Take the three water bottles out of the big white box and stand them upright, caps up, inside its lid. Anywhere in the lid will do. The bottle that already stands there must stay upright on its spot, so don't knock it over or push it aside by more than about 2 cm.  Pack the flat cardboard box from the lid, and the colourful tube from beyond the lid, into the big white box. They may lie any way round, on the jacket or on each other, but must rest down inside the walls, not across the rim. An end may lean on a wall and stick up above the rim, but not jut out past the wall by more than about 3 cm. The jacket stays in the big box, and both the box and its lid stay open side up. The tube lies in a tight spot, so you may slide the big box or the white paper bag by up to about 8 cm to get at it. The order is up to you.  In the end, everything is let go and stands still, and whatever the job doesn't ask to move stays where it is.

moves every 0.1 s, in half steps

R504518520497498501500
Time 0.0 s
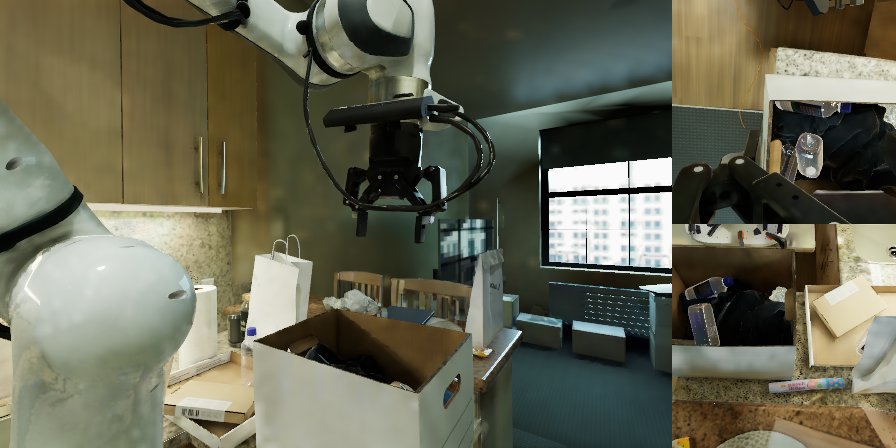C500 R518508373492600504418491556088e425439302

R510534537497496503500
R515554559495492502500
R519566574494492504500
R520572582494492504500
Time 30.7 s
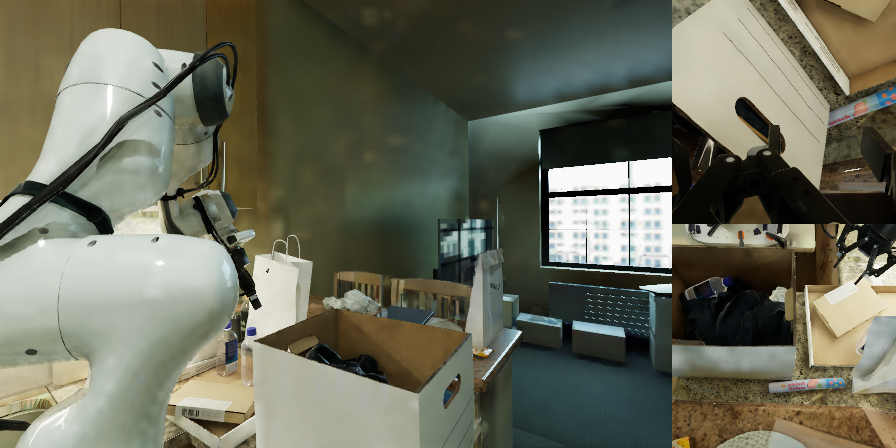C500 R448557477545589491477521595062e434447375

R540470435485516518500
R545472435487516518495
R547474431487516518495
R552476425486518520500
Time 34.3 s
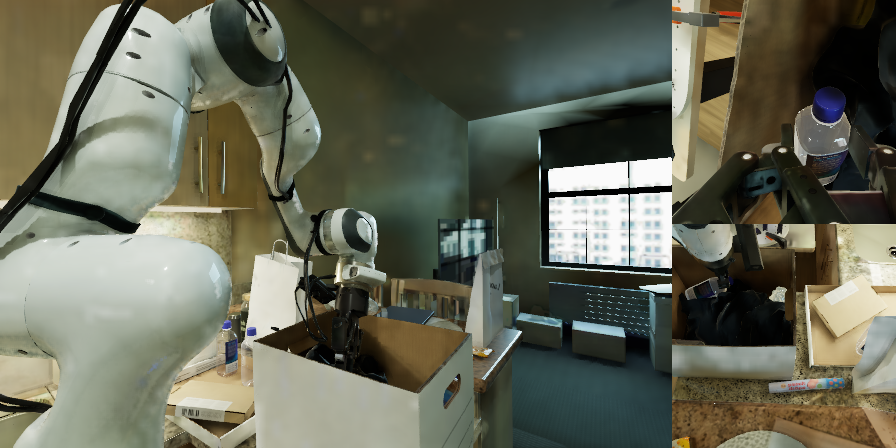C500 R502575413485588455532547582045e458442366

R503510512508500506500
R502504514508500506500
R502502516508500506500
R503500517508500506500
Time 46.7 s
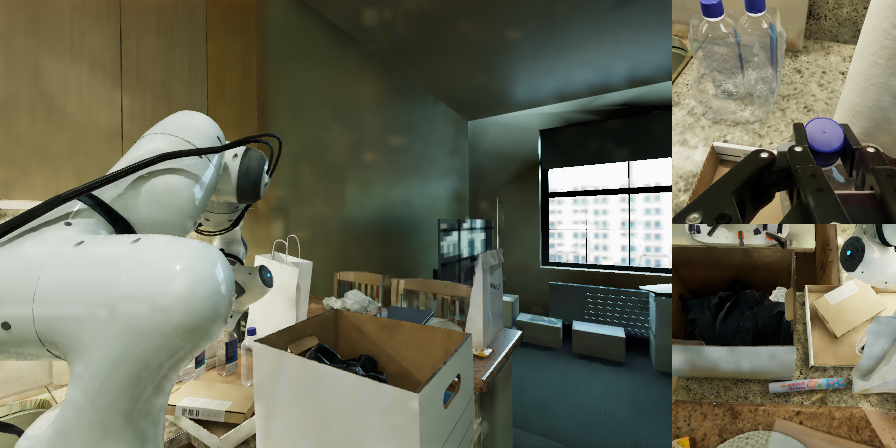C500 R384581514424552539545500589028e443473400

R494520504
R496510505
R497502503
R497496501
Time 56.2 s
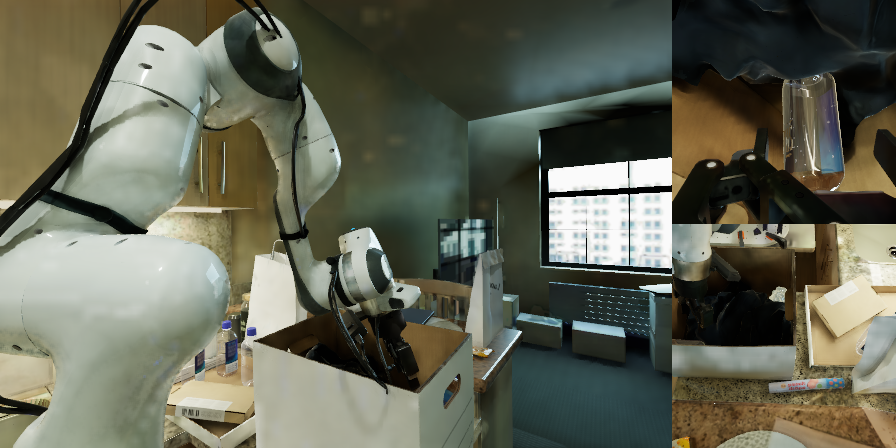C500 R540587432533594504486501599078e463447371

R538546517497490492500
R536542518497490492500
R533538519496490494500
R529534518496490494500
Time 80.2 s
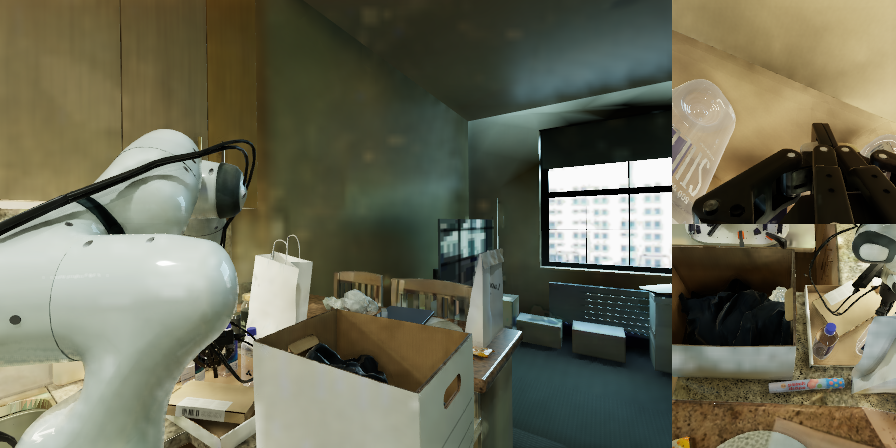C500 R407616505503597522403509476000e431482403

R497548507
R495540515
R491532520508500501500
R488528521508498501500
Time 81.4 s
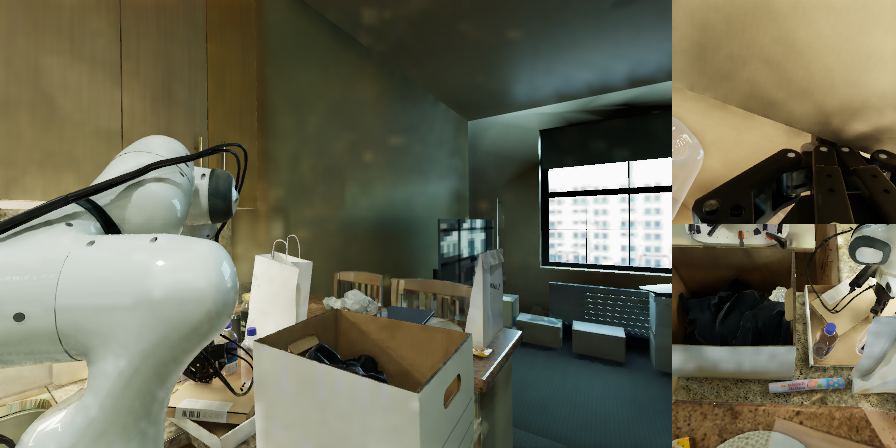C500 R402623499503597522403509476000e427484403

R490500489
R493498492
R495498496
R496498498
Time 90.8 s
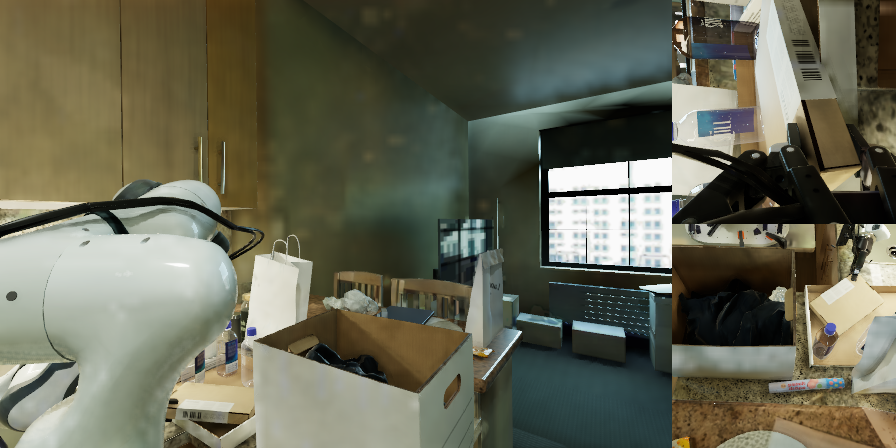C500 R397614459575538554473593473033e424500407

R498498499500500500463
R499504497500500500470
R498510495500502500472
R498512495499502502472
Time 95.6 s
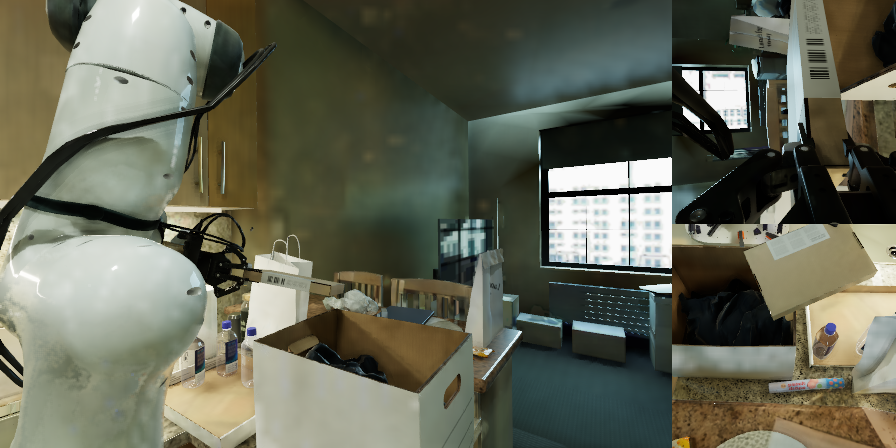C500 R453531462589525538478597486021e442438359

R585430457496512494490
R587434454496514494490
R598436452495516498490
R584440459496512494490
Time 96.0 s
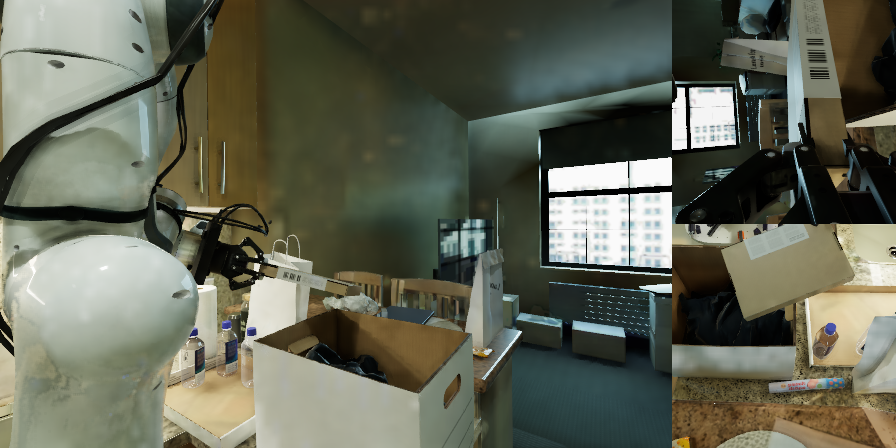C500 R463528459590531531473595485021e435435347

R588442456495514496490
R589446453495514498490
R599450450493518501490
R583452456495514498490
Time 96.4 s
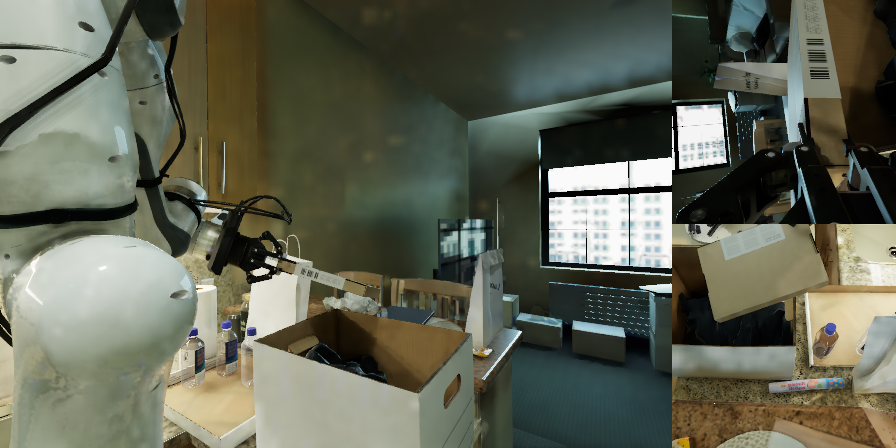C500 R475525455590536524467593485021e431434340

R584454455494514499490
R585458453493516501490
R596458449491518505490
R581460456493514501490
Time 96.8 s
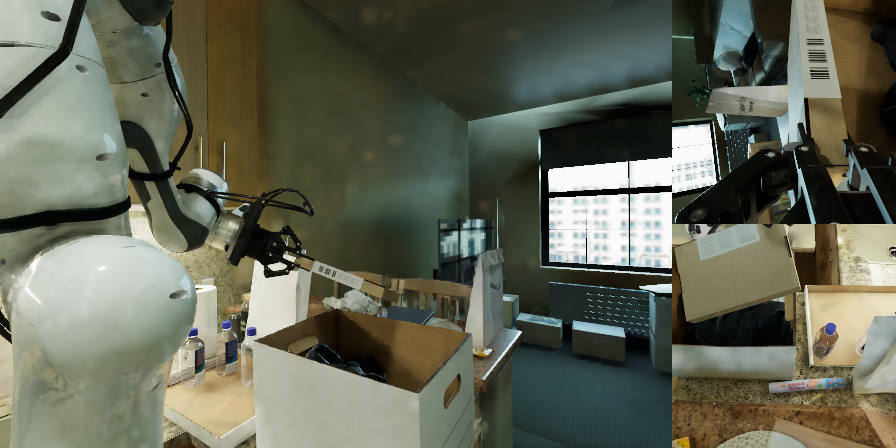C500 R487523451589542517460591486021e430434337

R582464454494514504490
R586468451493516506490
R589470448493516506490
R578470454492514503490
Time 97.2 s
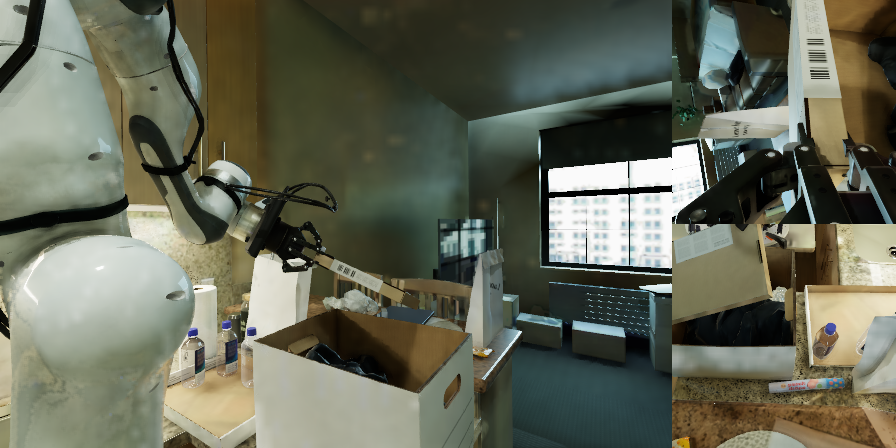C500 R498522447587548510454588488021e430433335

R567480458492512503490
R554486463493510501490
R548490467493510501490
R543492469493508501490
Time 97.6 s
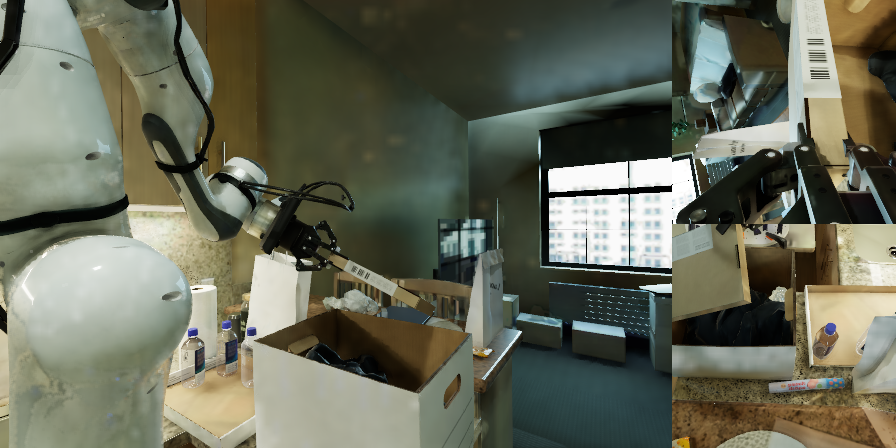C500 R506522444586551506450586489021e431433335

R537494471493508501490
R533494475494506499490
R530494476492506499490
R528494477492504499490
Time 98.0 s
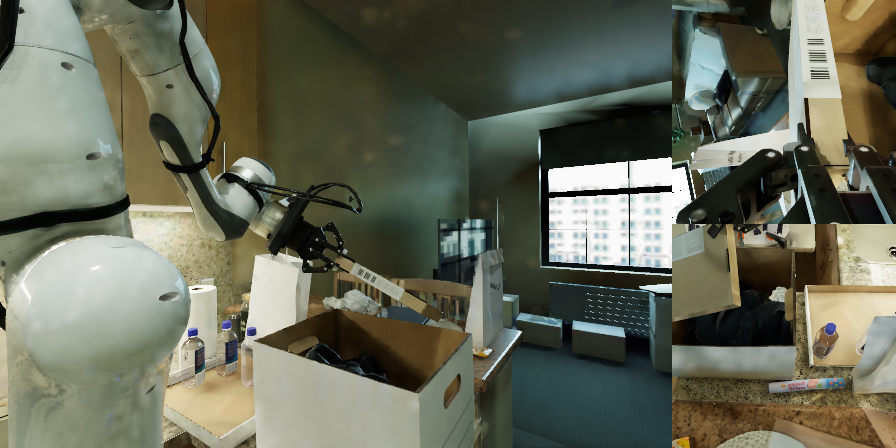C500 R509524442585553504448585490021e433433336

R528494477492504499490
R527492479494504499490
R523490482493504497490
R519486482493504497490
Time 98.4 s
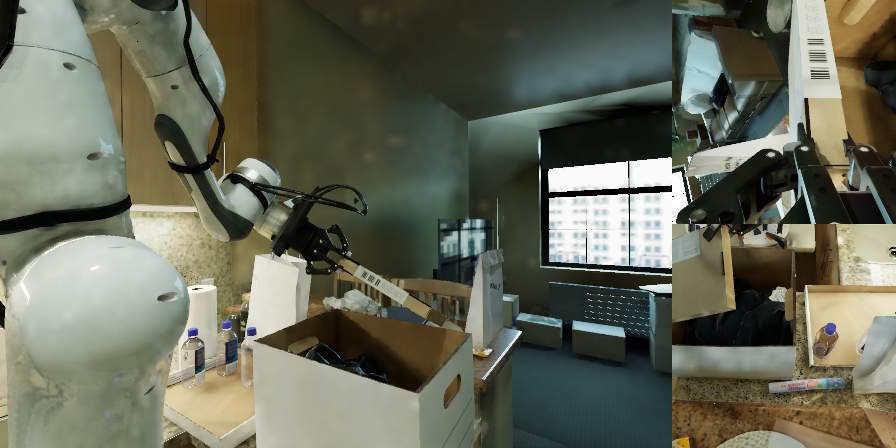C500 R511525441584554503446584491021e433433337

R514486484493502497490
R513482486493502497490
R513482486494502495490
R513482486494502495490
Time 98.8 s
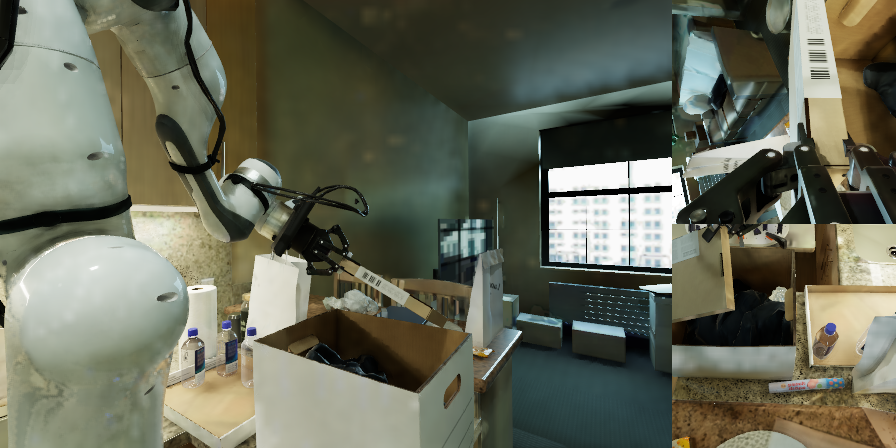C500 R512525441584554502446584490021e434433337

R510482487495502496490
R508482488495502496490
R502484490
R499488493
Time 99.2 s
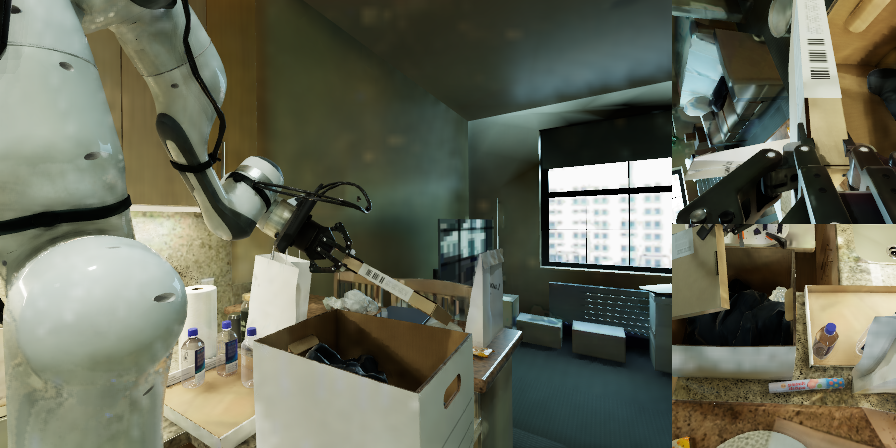C500 R513524440584553501447584489021e433433336

R498494495
R497498497
hold
hold
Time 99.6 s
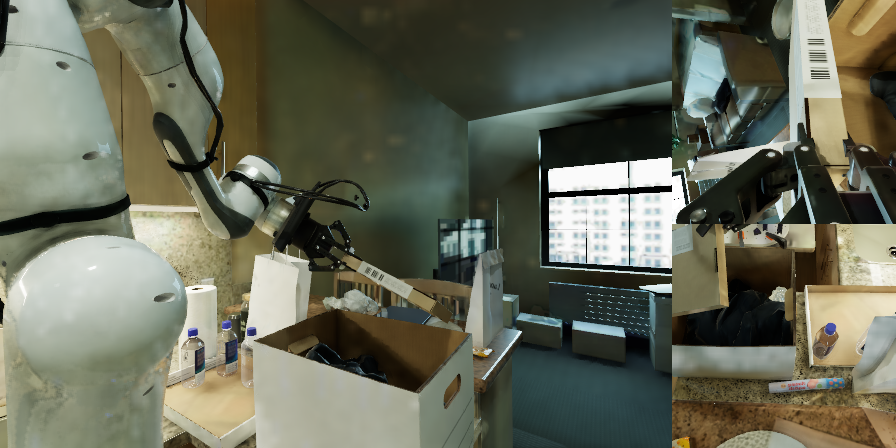C500 R513523440585553500448585488021e432433336

hold
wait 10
R489522504500500504490
R481542507499502508490
R470566513499504513490
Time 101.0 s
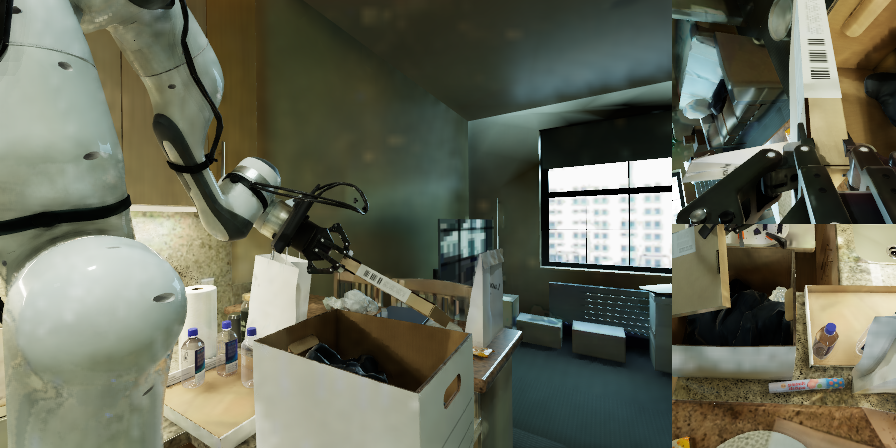C500 R512524439584553500447584488021e433433336

R463584518499506517490
R465578519500508515490
R463580523502508516490
R461582528502508516490
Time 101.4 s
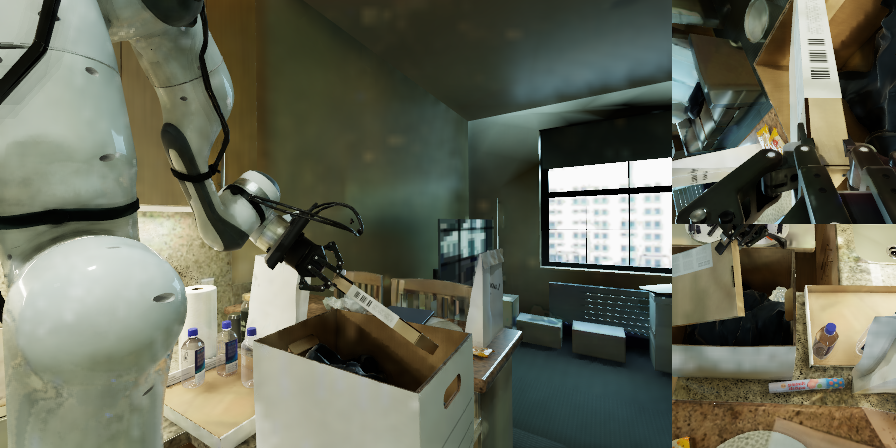C500 R506537440579561497440579488021e438433342

R463572527502508514490
R463578529502508514490
R461582528502506514490
R464576526503506512490
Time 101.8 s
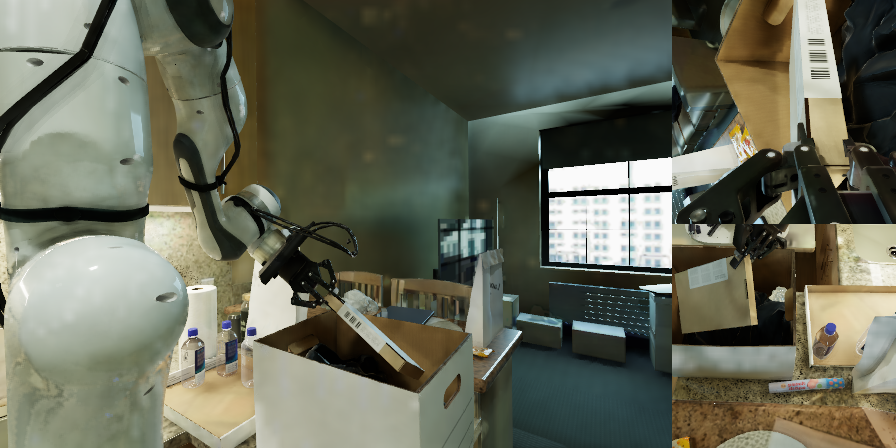C500 R501548442575566495433574489021e444434348

R493576515503500508490
R521576507504494502490
R532560506505492498490
R548564500505492498490
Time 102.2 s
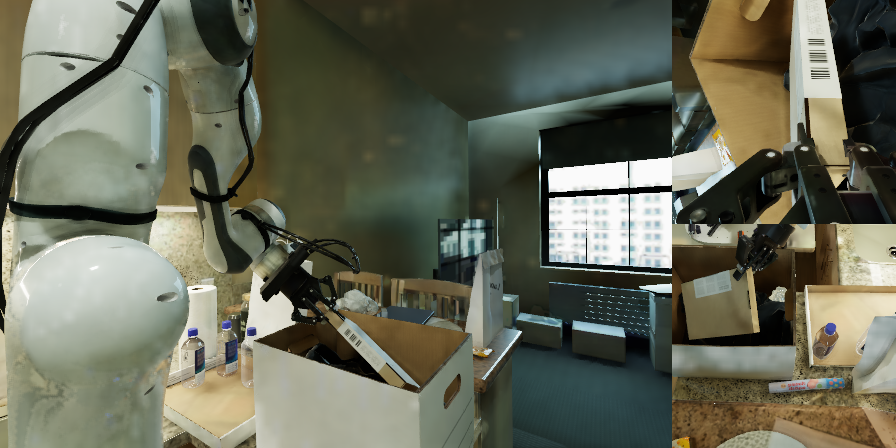C500 R503557442574567496433573488021e450436353

R554562496506492496490
R554560496506492496490
R538548499505494498490
R525548503506496501490
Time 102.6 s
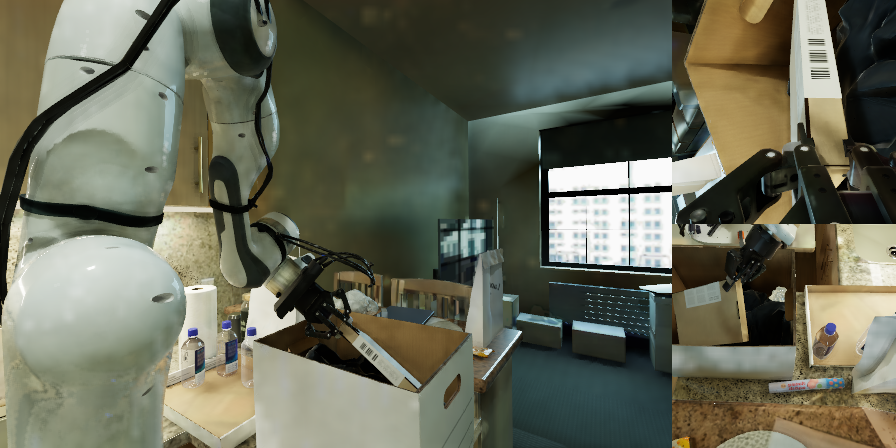C500 R510564440576565497435575486021e455438356

R518544508506496501490
R516542509506498501490
R515540511506498501490
R515536511506498501490
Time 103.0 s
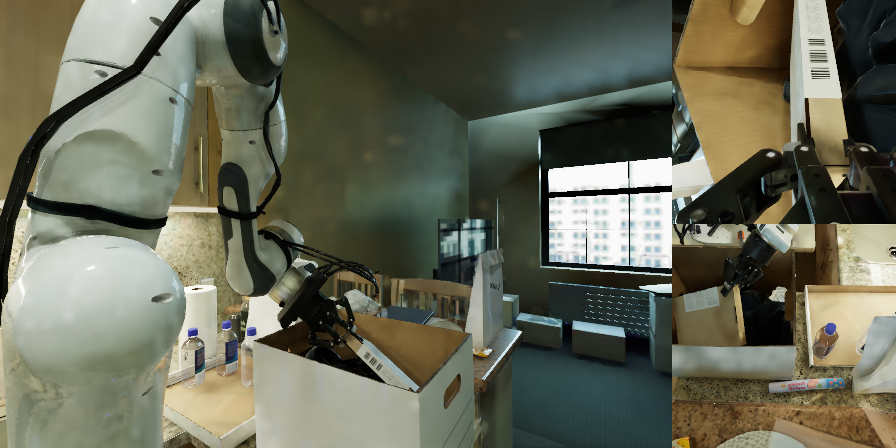C500 R512568439576565497435575486021e458439358

R516532514506498501490
R516530514
R514532513
R512532512
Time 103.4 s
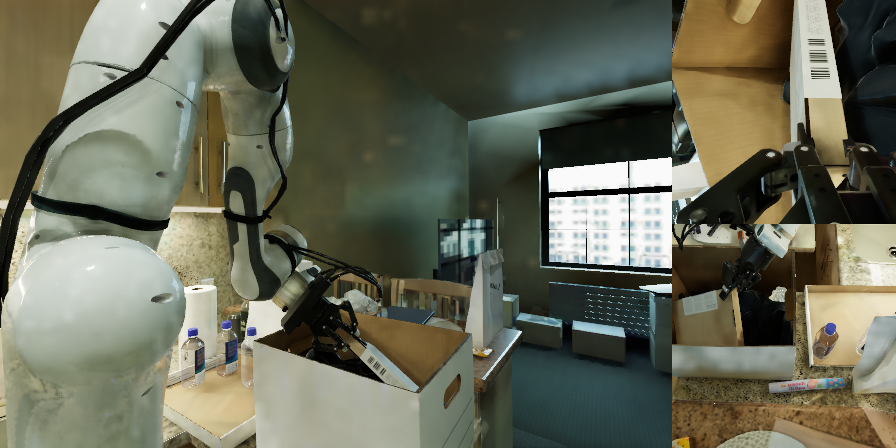C500 R514570439576565498435575487021e460440360

R509528513
R506526511
R503522512
R501520512
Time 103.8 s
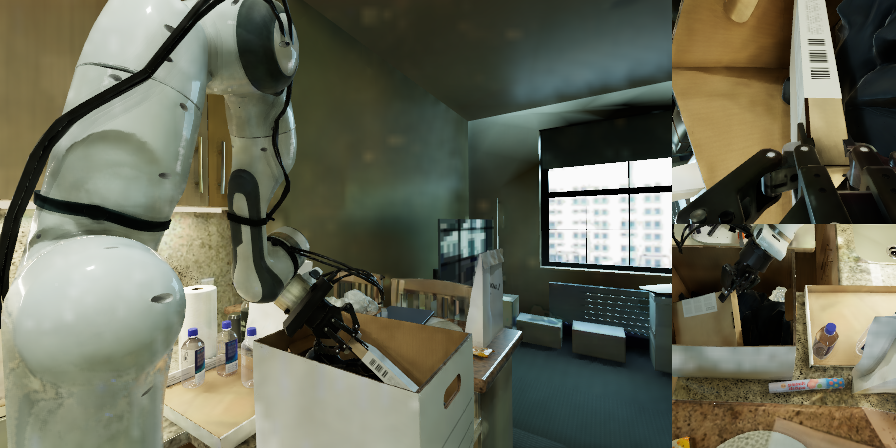C500 R515572439576565498435575487021e461441361

R500518511
R500518511
R500518509
R499514508
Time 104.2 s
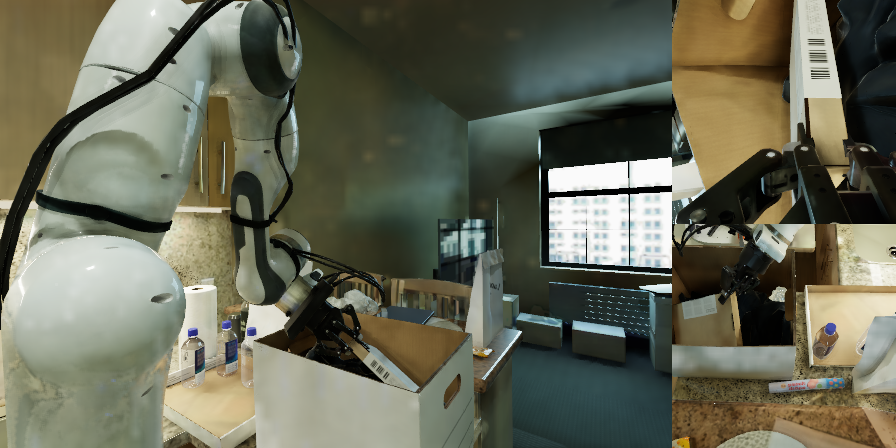C500 R516573440576565499436576488021e462441362

R495510506
R491506505
R489504504
R490502502
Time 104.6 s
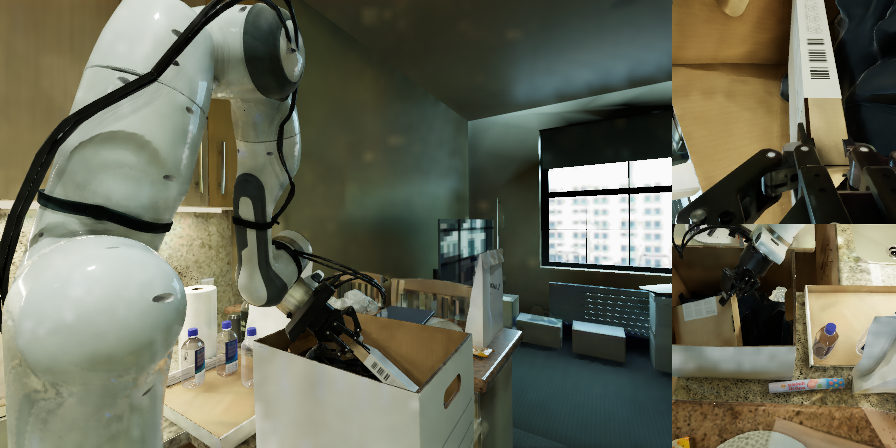C500 R516574440576565499435575488021e463442362

R493502501
R496500500
hold
hold
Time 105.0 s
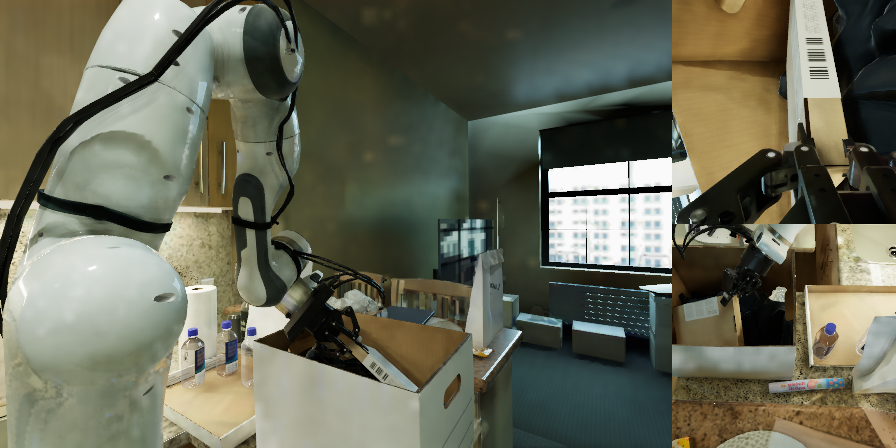C500 R515574441576565500435575488021e463442362

hold
hold
R502500496498500499525
R503500497498498499525
R503500497498498499525
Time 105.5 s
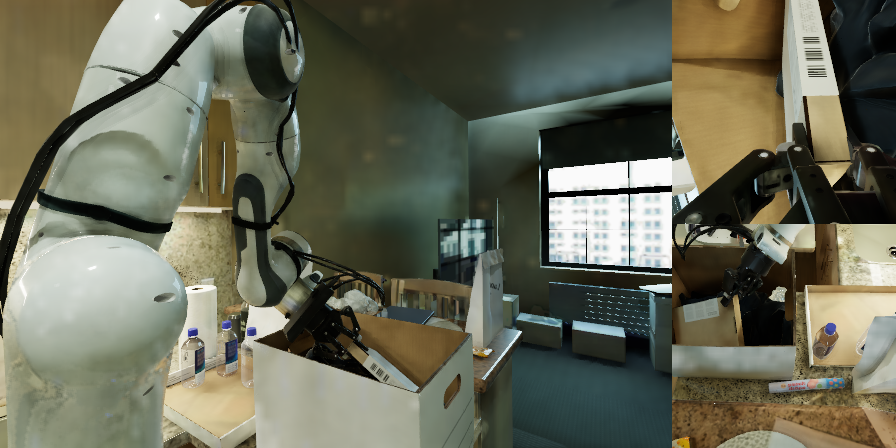C500 R514575441575566500434574488033e463442363

R507496494496500498517
R510492493497500497508
R511492494
R511492494
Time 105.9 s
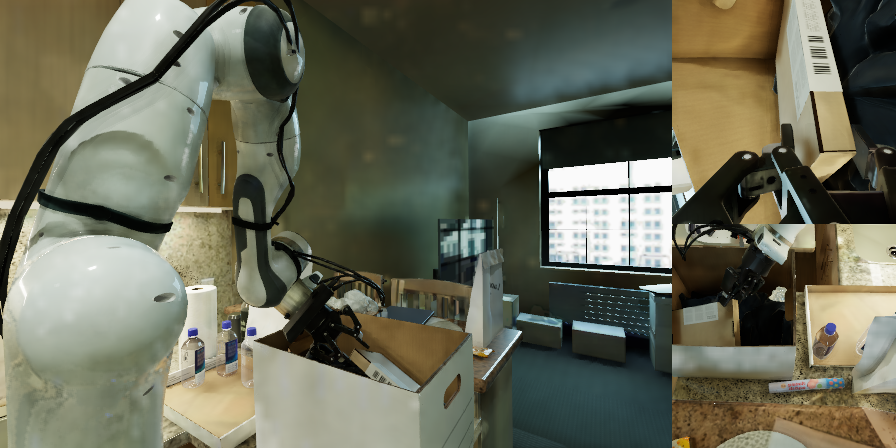C500 R514575441575567500434574488045e463442363

R510492493
R509492495
R506492496
R505492498
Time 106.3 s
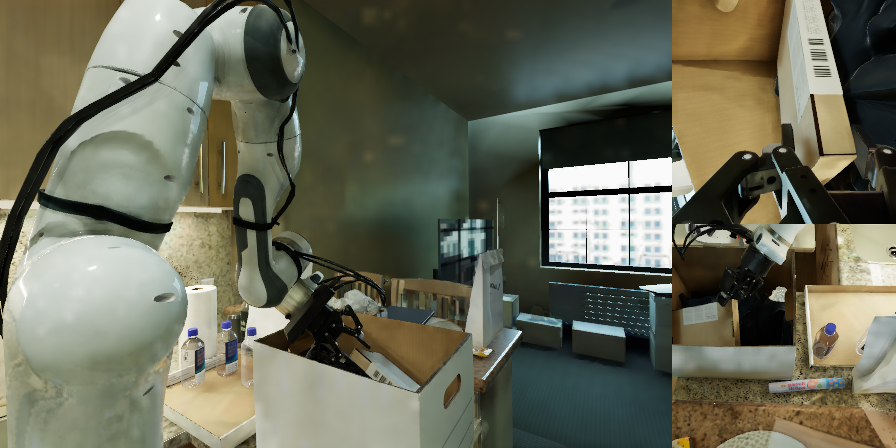C500 R515575441575566500434574488045e463442363

R505492498
R503492499
R502494501
R500496500
